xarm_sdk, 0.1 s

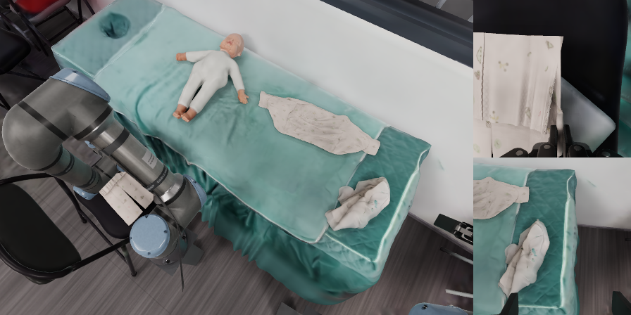R 375 -349 402, 45 1 -89, 3 -100 0, 87. L 167 715 -167, 0 -1 -100, 99 -16 0, 9. Camera 45 32 1004, 34 21 -92, 52 -86 0
right.set_servo_cartesian([375.0, -348.6, 402.5, 179.7, -26.9, 1.7])
right.set_gripper_position(849)
left.set_servo_cartesian([167.4, 714.7, -166.9, -179.8, 0.4, 81.0])
left.set_gripper_position(86)

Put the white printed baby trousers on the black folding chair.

left.set_servo_cartesian([167.3, 714.7, -166.5, -179.8, 0.3, 81.0])
left.set_gripper_position(5)
